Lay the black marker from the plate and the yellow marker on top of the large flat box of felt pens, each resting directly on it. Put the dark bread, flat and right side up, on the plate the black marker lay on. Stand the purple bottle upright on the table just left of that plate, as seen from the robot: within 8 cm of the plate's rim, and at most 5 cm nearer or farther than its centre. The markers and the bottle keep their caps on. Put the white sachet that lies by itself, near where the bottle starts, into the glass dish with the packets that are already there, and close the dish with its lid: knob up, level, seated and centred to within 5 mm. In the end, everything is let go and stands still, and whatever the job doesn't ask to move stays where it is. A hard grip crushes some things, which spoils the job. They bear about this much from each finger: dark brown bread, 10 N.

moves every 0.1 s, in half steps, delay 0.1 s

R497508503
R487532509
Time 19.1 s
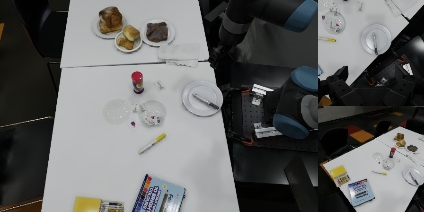C563 R553675382498600502571500570085

R474566522500498500500
R466602531499496499500
R465630535499494499500
R472654534497494497500
R485668531497494497500
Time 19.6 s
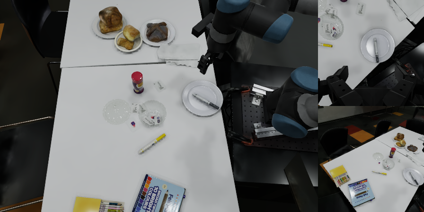C563 R545697388498600502569500572085

R501674524497494497500
R514670515499494499500
R527662505500494497500
R538644497499494496500
R546624490497494497500
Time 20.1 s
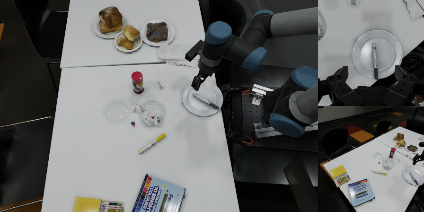C563 R548733392499600501566500575085

R546598488
R539572486499496499500
R527544488
R516522494
R507508496
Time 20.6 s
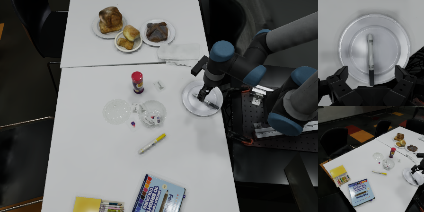C563 R554748390500600500564500577085

R506504497
R506504497
R506504497
R503502497
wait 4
R501512499500498500460
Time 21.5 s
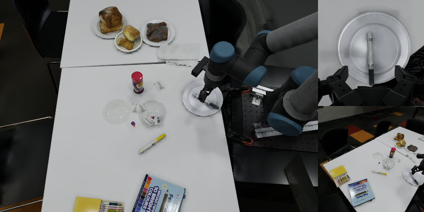C563 R555748390500600500564500577085

R501524499500498500460
R501534499500496500460
R500534497500496500473
R500534497500496500489
R500524497
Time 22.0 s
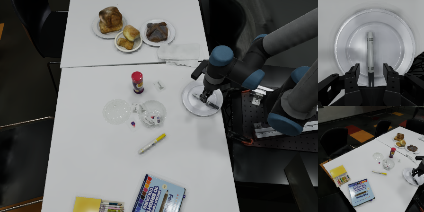C563 R555754389500600500562500579042

R500524500
R500526500
R500530500
R500522500
R500514500
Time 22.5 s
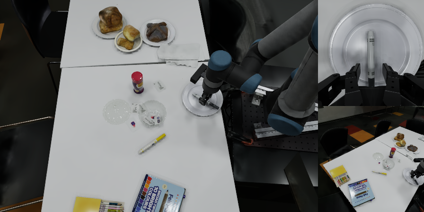C563 R555760389500600500561500579042

R500508500
R500506500
R500504500500498500460
R500502500500498500460
R500500500500498500460
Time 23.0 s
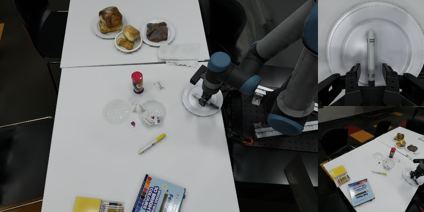C563 R555761389500600500561500579025

R500498500500500500475
R500498500500500500487
R500498500500500500487
R500492500500500500487
R500486500
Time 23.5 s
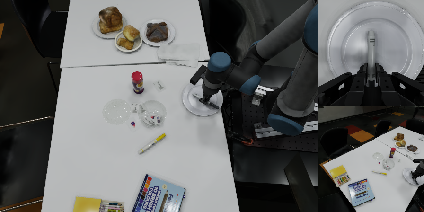C563 R555761389500600500561500579013

R500474500
R499470501
R497464503
R497466503
R497474503
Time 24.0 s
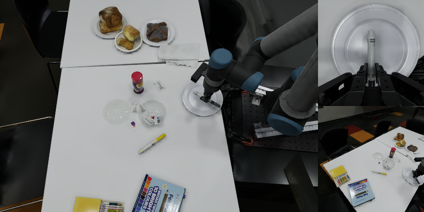C563 R555755389500600500561500579013

R497474503
R497472503
R497464503
R497464503
R497472503
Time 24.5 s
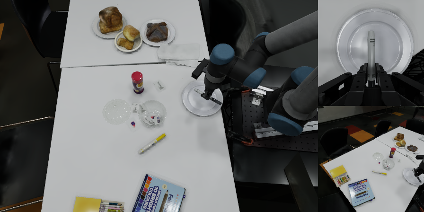C563 R555749389501600500561500579013

R497486503
R499496501
hold
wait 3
R490498498500496500490
R468494486499482501490
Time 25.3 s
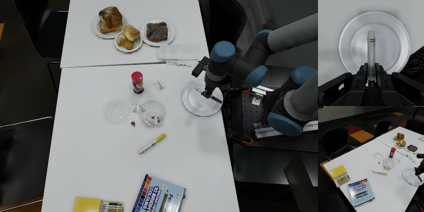C563 R555747389500600500561500580013

R436490469500462503490
R402486444500442503490
R376486416500426503490
R357490381500412503490
R352496343498400504490
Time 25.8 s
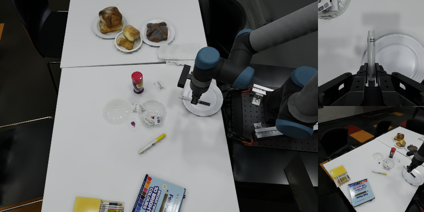C563 R533744376498600499520501598013

R355502302498394504490
R373510269497392503490
R398518243498392504490
R428524231498396504490
R458528231498404504490
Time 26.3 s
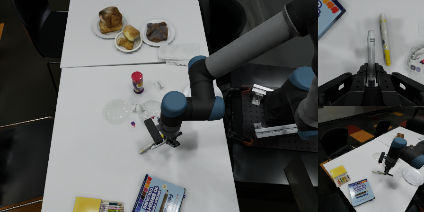C563 R505746318496600495435501576013

R487532248500414503490
R508532282499428501490
R519526332499444501490
R517518394499466501490
R510510452500484500490
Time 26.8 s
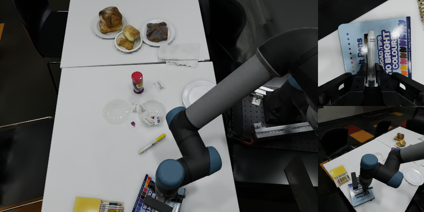C563 R505751280497600493408500539013

R505506487
R501504499
R501504499
R501504499
hold
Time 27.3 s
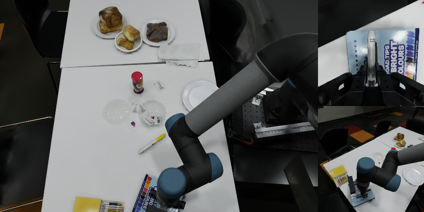C563 R506752278497600493407500538013

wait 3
R501506504500498500490
R503514509500496500490
R504522507
R501524504
R501522501
R501516501
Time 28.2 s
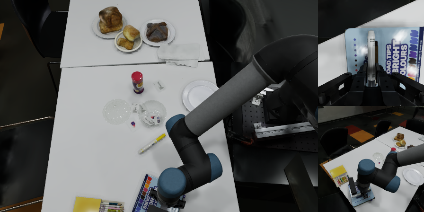C563 R506756279497600493407500536013

R501512501
R501512501
R503510503
R503508503
R503504503500500500529
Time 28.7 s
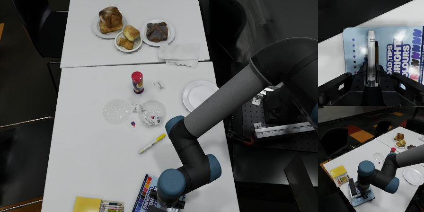C563 R506758279497600493407500536013

R501504501500500500529
R501502501500500500529
R501502501500500500519
R501488501500500500507
R501476501
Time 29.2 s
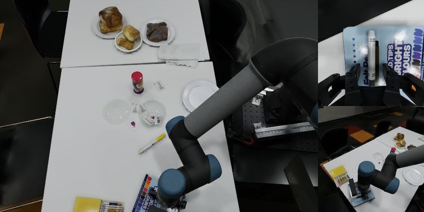C563 R506758279497600493407500536042

R500464500
R499468501509500497500
R496472501516500494500
R497482500514500495500
R497490500
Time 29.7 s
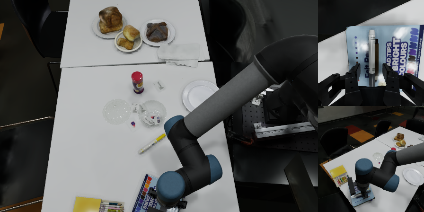C563 R506752279501600500407501536042

hold
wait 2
R488496525499508501500
R460494595499526501500
R435492686500550500500
R428490755501568501500
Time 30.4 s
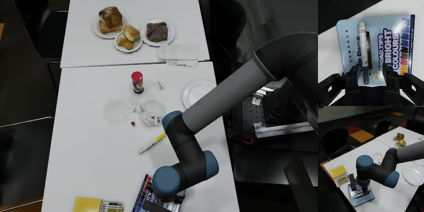C563 R501752294500600500412501548042

R446490777501574501500
R469492747501568501500
R488494669500546500500
R497496579500522500500
R499496520
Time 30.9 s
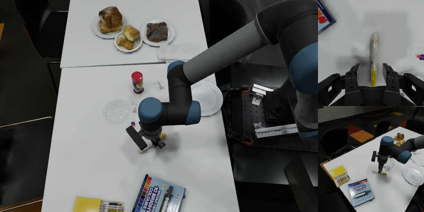C563 R494750340500600500441500581042

hold
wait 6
R501512501
R503524500
R503536500
R503538500
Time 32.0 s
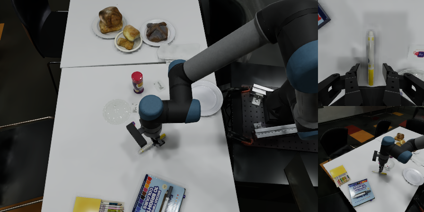C563 R494753340500600500441500581042

R501534501
R501532501
R501530501
R503532500
R503526500
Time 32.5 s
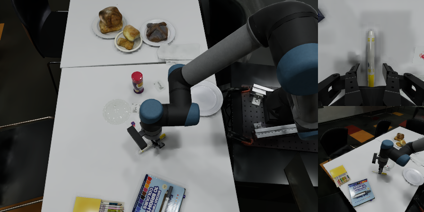C563 R494759340500600500441500581042

R503522500
R501518501
R501516501
R503514500
R503510500500500500460
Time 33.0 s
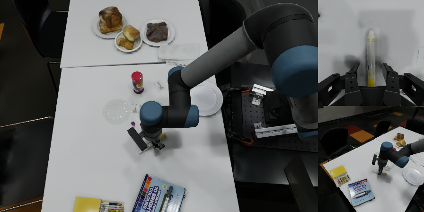C563 R494762340500600500441500581042

R503508500500500500460
R501506501499500499460
R501504501499500499475
R501504501499500499488
R501504501500500500487
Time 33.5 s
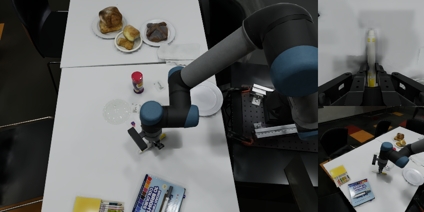C563 R494762340500600500441500581013

R501496501501500499487
R501490501
R501478501
R500472500
R499466499
R497472500
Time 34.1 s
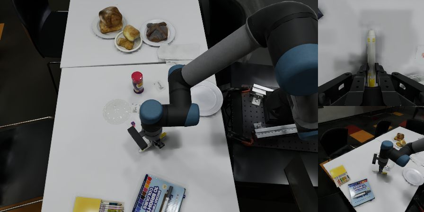C563 R494758340501600500441500581013

R497482500
R497492500
R497496500
R497496500
hold
hold
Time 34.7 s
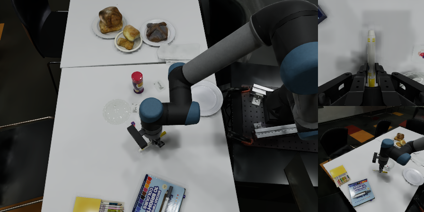C563 R494756340501600500441500581013

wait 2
R491498470499490501490
R479492392499466501490
R472486291500436500490
R486482221501418499490
R511484220501418499490
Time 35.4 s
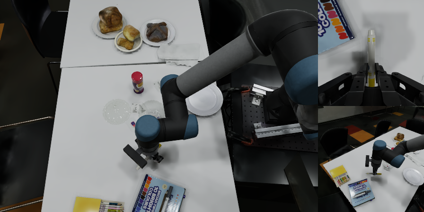C563 R490752304500600500415500553013

R523490293500440500490
R518500399500470500490
R507506475499494499490
R501508501
R501508501
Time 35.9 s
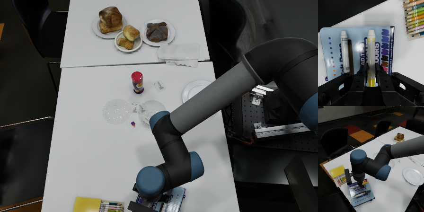C563 R493751284500600499407500536013

R501508501
R501508501
R501504501
hold
hold
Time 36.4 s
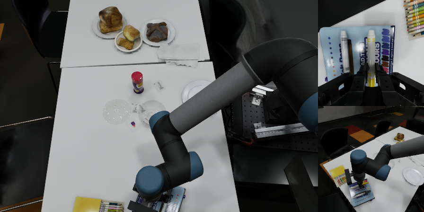C563 R493751284500600500407500536013

hold
R500508500
R500516500
R500522500
R501522501
R501522501
R501516501
R501514501
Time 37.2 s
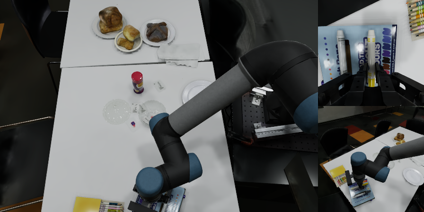C563 R493756285500600499407500536013

R501512501
R501512501
R500508500
R501504501501500499527
R503502500501500499527
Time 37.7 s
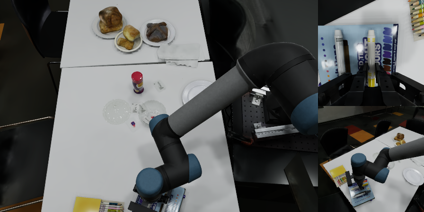C563 R493757285500600500407500536013

R503502500500500500527
R501500499500498500517
R500488500500498500505
R500474500
R500466500
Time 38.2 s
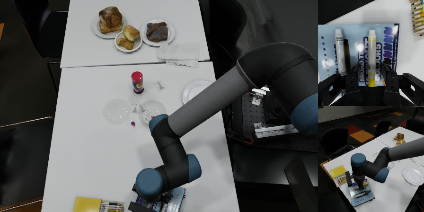C563 R493756285501600500407501536040

R499468499500500503540
R499472499500500503540
R497480497499500501540
R499488499500500500531
R499492499500500500519
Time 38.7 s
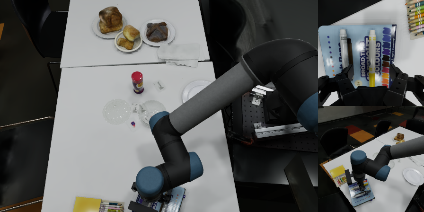C563 R493752285501600500407501536078

R497494500501500501507
R499494499
R497494497
R499496499
hold
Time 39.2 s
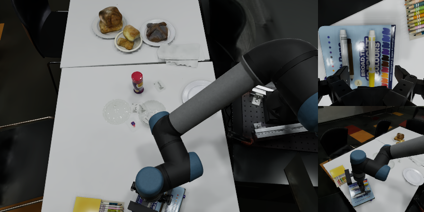C563 R493752285500600500407500536085

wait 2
R489494518500506500500
R463484569500522500500
R431470643500546500500
R407456717500568500500
R405448779500584500500
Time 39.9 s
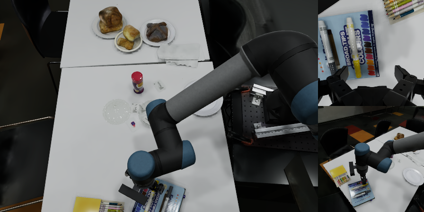C563 R483747305500600500417500556085

R442464696500558500500
R458462716500564500500
R472456749500574500500
R477460726500566500500
R499462719499562499500
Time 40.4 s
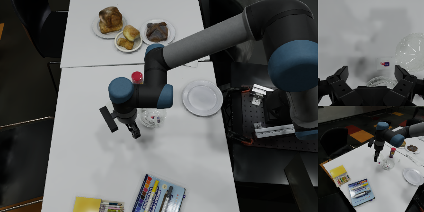C563 R471737361500600500461499592085

R517462721499564499500
R517468697500558500500
R528472660500548500500
R532478634500540500500
R533476636500540500500
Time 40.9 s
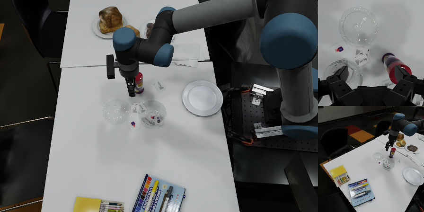C563 R475730400500600500500500600085

R518492560500520500500
R507500513
R504502502
R504502502
hold
